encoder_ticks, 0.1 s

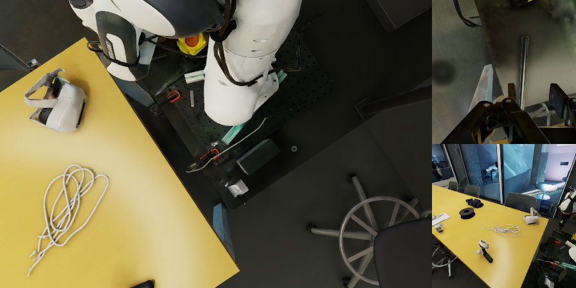R joints -41 -2 -17 -171 -9 163 -35, 157 -237 75, -9 7 -99, 24 97 5, 44. Camera 129 131 997, -1 -2 -100, -85 53 0
1586,2021,1853,104,1941,3902,1645,44

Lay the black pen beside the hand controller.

1605,2135,1854,125,1910,3985,1711,30
